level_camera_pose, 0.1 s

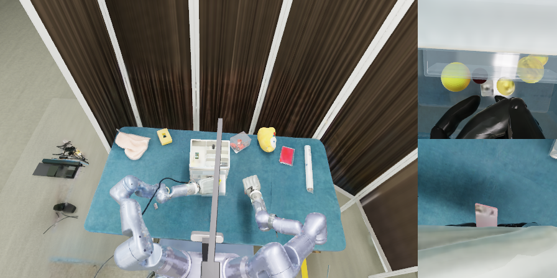R 251 1258 540, 2 100 1, -24 0 97, 22, tips -5 98 109, -20 120 135, -23 80 86, -37 79 75, -49 78 59. L 27 1249 554, 1 99 12, 100 -2 6, 17, tips 21 94 105, 45 115 132, 40 80 83, 47 80 63, 64 78 56. Camera 1352, 2 82 57, 100 -2 0
R563814385502600501476500597022t500500500i500500500m500500500r500500500l500500500 L507812389501599512600498506017t500500500i500500500m500500500r500500500l500500500

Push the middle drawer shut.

R565806384504600504453499588006 L507806387501599515600498505040t501499503i500505502
